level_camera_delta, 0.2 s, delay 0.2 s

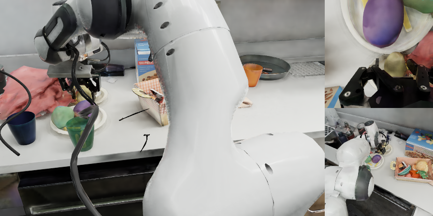R -281 490 940, 2 99 15, -100 1 5, 68. Camera 727, 0 49 87, 100 0 0

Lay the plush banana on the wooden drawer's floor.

R500500502503499500454
